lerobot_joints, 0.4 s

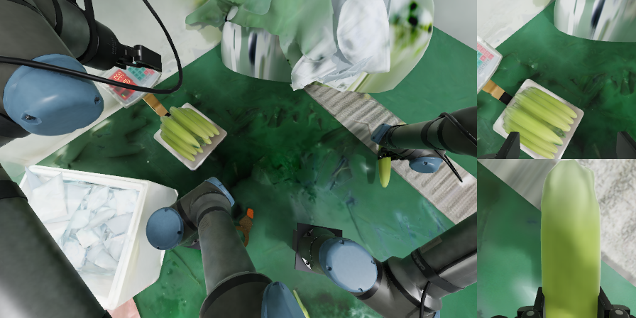R joints -115 -137 -108 -27 90 -22, 459 -613 80, -1 0 -100, -6 -100 0, 45. L joints -45 -53 -110 -84 71 40, 374 313 673, 50 2 -87, 2 -100 -1, 87. Camera 77 4 1003, 28 12 -95, 16 -98 -8
{"right_j1.pos": -115.3, "right_j2.pos": -137.0, "right_j3.pos": -108.0, "right_j4.pos": -26.7, "right_j5.pos": 90.2, "right_j6.pos": -22.0, "right_grip.pos": 52, "left_j1.pos": -44.8, "left_j2.pos": -53.0, "left_j3.pos": -110.2, "left_j4.pos": -84.4, "left_j5.pos": 71.5, "left_j6.pos": 40.4, "left_grip.pos": 100}

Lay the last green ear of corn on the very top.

{"right_j1.pos": -98.2, "right_j2.pos": -125.2, "right_j3.pos": -119.7, "right_j4.pos": -26.2, "right_j5.pos": 91.0, "right_j6.pos": -18.4, "right_grip.pos": 26, "left_j1.pos": -44.8, "left_j2.pos": -53.0, "left_j3.pos": -110.2, "left_j4.pos": -84.4, "left_j5.pos": 71.5, "left_j6.pos": 40.4, "left_grip.pos": 100}
